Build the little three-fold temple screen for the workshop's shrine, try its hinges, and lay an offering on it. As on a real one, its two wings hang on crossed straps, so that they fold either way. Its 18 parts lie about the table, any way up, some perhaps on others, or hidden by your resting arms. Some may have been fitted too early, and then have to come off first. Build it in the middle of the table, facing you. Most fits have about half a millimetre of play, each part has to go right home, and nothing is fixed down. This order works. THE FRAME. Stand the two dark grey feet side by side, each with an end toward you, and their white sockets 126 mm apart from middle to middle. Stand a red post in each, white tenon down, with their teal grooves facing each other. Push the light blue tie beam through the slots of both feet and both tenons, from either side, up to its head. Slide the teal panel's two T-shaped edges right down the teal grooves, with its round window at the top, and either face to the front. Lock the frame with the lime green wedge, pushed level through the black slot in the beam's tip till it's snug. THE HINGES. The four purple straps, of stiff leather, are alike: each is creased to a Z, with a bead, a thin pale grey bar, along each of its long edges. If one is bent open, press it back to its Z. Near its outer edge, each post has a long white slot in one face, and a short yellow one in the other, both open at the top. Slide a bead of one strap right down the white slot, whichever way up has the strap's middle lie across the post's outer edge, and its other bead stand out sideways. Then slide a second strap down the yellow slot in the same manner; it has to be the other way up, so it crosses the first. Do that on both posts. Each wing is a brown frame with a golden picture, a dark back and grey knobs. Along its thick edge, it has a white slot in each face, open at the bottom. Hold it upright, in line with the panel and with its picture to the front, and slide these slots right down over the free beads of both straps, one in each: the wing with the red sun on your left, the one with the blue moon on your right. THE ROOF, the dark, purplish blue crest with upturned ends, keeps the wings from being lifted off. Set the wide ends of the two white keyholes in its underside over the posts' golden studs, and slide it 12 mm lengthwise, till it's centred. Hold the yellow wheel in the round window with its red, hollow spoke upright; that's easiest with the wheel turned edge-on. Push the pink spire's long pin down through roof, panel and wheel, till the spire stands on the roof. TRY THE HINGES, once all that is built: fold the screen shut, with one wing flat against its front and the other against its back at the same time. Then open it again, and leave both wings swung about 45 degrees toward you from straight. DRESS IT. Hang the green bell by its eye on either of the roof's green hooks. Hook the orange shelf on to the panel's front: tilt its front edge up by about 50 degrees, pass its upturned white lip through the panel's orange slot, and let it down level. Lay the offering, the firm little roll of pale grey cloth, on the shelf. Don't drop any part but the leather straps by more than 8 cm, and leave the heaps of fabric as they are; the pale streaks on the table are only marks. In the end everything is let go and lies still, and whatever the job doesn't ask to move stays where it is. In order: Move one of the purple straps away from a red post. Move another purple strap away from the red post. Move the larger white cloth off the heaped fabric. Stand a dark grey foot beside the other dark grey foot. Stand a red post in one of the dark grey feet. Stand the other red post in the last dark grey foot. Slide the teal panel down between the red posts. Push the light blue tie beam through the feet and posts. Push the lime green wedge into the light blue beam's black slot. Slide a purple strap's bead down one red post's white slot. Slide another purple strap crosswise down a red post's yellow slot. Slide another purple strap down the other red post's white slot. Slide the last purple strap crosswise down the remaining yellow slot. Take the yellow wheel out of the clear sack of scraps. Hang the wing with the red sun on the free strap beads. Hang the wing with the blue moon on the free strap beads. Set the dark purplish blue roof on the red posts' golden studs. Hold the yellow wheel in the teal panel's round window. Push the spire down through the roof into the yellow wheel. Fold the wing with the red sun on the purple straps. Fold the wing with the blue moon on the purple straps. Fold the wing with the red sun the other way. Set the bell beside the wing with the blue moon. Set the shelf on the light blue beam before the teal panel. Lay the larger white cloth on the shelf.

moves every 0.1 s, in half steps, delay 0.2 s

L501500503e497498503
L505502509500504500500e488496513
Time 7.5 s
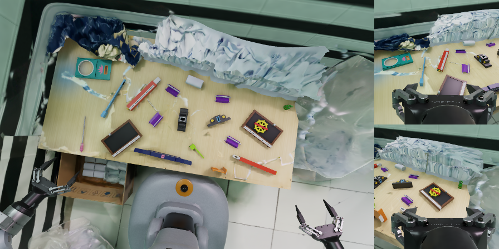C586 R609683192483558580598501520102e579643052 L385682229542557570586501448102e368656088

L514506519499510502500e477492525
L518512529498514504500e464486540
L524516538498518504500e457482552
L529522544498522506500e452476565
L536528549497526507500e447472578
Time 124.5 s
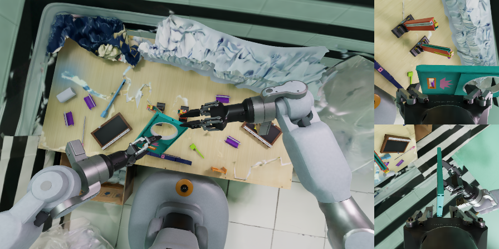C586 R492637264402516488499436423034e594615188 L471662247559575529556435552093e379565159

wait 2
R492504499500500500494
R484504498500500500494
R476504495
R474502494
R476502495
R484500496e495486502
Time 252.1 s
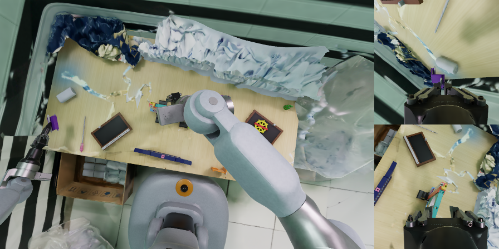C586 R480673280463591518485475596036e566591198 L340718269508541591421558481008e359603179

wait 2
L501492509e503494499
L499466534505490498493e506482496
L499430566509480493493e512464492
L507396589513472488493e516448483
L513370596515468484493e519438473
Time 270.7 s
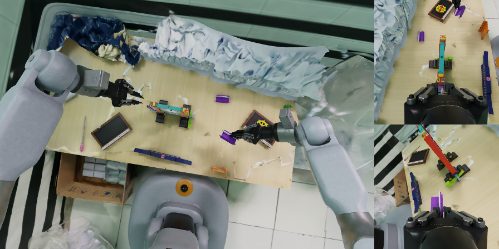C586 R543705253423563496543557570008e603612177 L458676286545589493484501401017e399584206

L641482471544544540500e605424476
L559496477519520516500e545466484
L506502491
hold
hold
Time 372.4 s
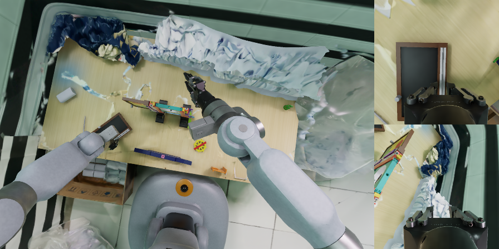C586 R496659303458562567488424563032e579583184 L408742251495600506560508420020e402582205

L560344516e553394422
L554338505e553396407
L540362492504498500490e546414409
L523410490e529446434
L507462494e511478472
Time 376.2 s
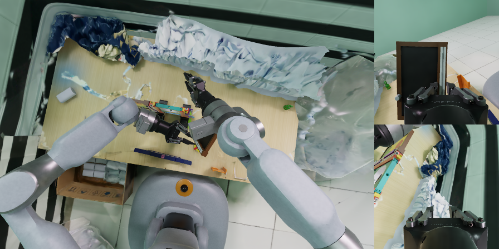C586 R496659303458562567488424563032e579583184 L507691245584538461449527418020e387624216

hold
hold
R499486482500494496500e505488487
R504456432499478487500e519462449
R514426374499460476500e535438404
R536414331498452462500e545430369
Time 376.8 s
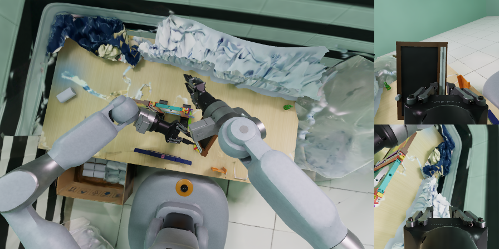C586 R496657296456565562479425563032e581580178 L508690245584538461449527418020e387624216

R556426320498454456500e542440359
R562444342501460460500e535460372
R549470397503476471500e522480414
R521488459503492488500e509492463
R503498488
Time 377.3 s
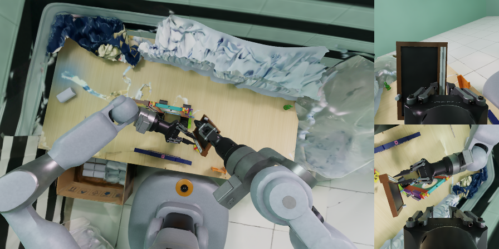C586 R508642258461580545436441549032e589569154 L508690245584538461449527418020e387624216

hold
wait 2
R510534485492490493500e501504509
R536600448478472480500e507516525
R564648422466462473500e511526537
R559626429470470479500e511524531
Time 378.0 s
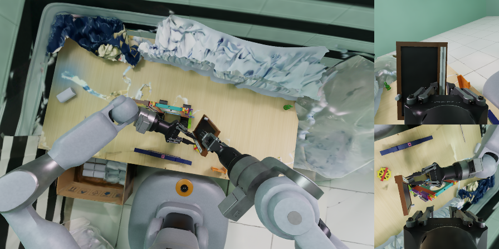C586 R511650252463586536426449544032e591569151 L508690245584538461449527418020e387624216

R528558468487488490500e507514516
R505512493
hold
hold
hold
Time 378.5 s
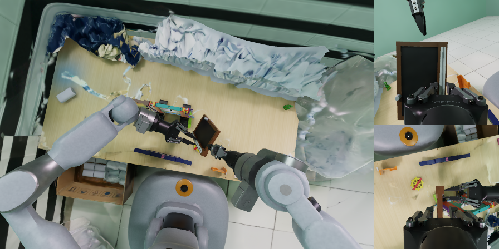C586 R519666243468593519416462540032e592572156 L508690245584538461449527418020e387624216

R497508501500500500494
R497516501500500500494
R493522501
R492522503
R492520503
R496512500
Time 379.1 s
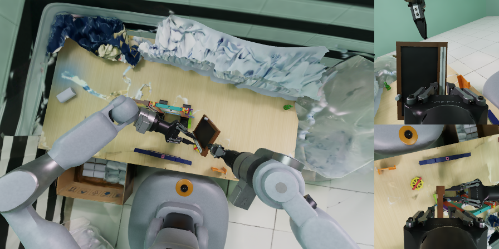C586 R518669244468593520416462540027e592573157 L508690245584538461449527418020e387624216

R496510500
R495510502
R495512502e505512509
R497510503e507512509
R496510500
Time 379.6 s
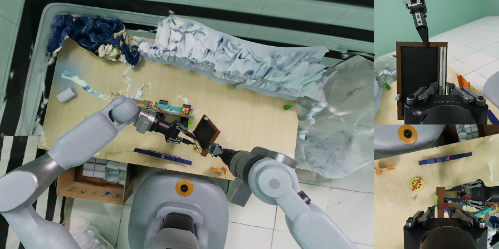C586 R517672245468593520416463540027e592574159 L508690245584538461449527418020e387624216

R497510501
R496506500
R497502501500500500474
R497500501500500500474
R497500501500500500485
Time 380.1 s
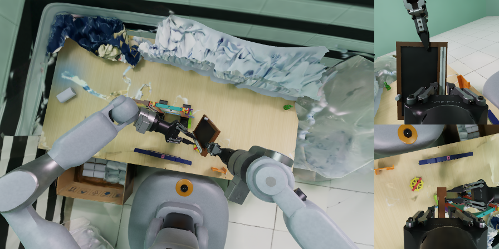C586 R517674245468593519416463540015e593575161 L508690245584538461449527418020e387624216

R497500501500500500489
R497500501500500500489
R500500500500500500489
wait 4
L500500500500500500514
L500500500500500500513
L498498499500500500511
L497498501
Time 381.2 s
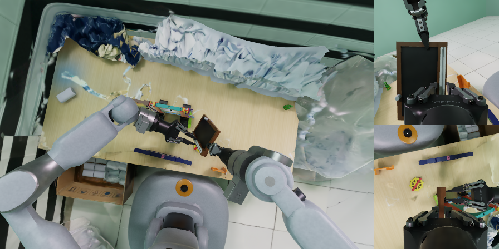C586 R516674245468593520416463540012e592575161 L507690245584538461449527418029e386625216

L486494507e486518492
L478492511e480522490
L479490513
L484494508
L486496507
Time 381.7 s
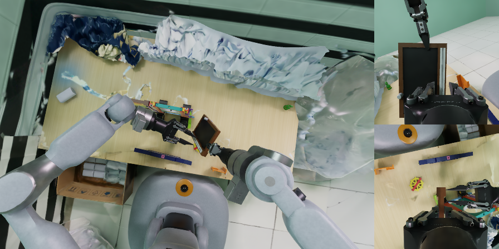C586 R516674245468593520416463540012e592575161 L504689247584538460449528419032e384627215

L486496507
L489494506
L491496505
L491496505e491512494
L490496504e491514494
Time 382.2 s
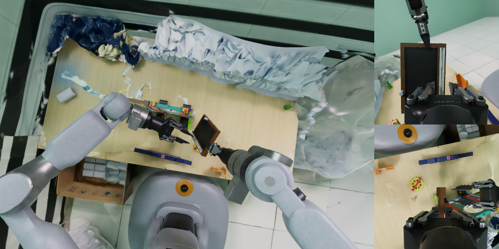C586 R516674245468593520416463540012e592575161 L502688248584538461449527418032e383627214

L491498505
L495502502
hold
hold
hold
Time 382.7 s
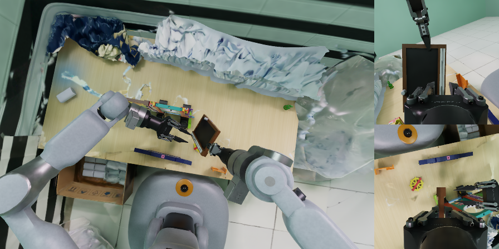C586 R516674245468593520416463540012e591575162 L500687249584538461449528418032e382628213

R503498508500504500490e497498501
R516492530499516497490e487492510
R535484562496534494490e473486519
R550474583493548491490e458480528
R558466591490558492490e447476535
R554456589488566493490e437474539
R546446579484570496490e428476540
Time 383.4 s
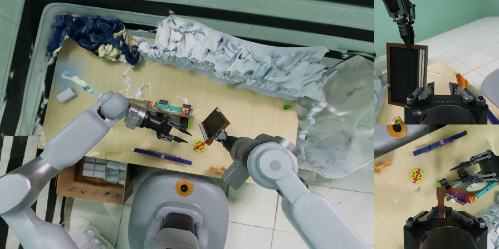C586 R525669258479595522433469568012e584571166 L500687249584538461449528418032e382628213

R520436567483568500490e423478540
R498428553483566506490e420480539
R468424541482562512490e419484534
R449422529481554514490e424490532
R433424520484542517490e430494528
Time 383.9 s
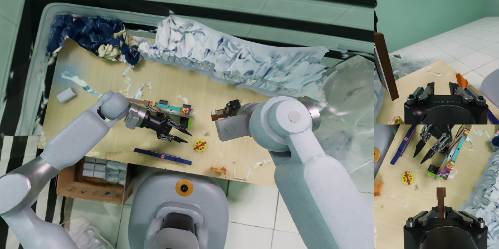C586 R527654271487598513489485598012e566566175 L500687249584538461449528418032e382628213

R429432514487532516490e442496522
R442446511490524513490e455498516
R462468508496512509490e473500508
R490488504e490500504
hold
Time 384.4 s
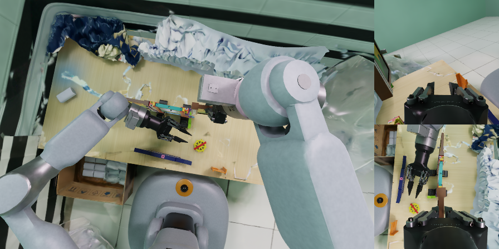C586 R511639273476597507516497599012e553565181 L500687249584538461449528418032e382628213

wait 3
R498524506497502501490e507514514
R497568512493504501490e531540536
R497584514492504503490e537550541
R492550503495502507490e523530522
R494514498
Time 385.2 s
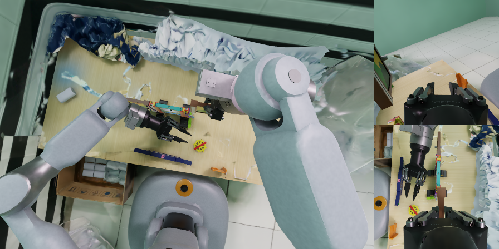C586 R511649275475597505519500598012e555568184 L500687249584538461449528418032e382628213

hold
hold
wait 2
L506496500499500502500e502494501
L517488500501498509500e507476503
L532476500504496517500e515452506
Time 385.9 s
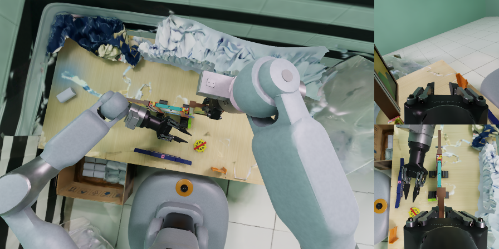C586 R510650275474596504519501598012e557571186 L500687249584538461449527418032e383626213

L542468498507494525500e522428505
L540470497511490531500e528408501
L530474501517486537500e530392491
L511480511525482545500e532382479
L489482521530478549500e533376466
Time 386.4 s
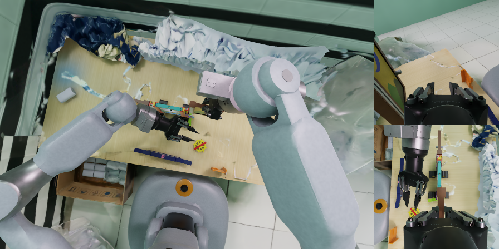C586 R510650275474596504519501598012e557571186 L509682251575561473453520414032e388609212

L463480532534474548500e532378453
L438476546541472549500e529384440
L421466550542472545500e527394433
L413458549541474538500e523408432
L415456543535476531500e517428436
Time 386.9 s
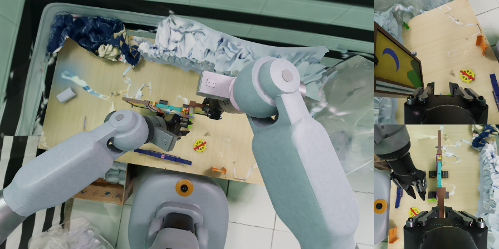C586 R510650275474596504519501598012e557571186 L498677263543589514465531411032e395582202

L431462532527482524500e514448450
L458474518517490516500e509468467
L481490503506496507500e505488487
L496500498
hold
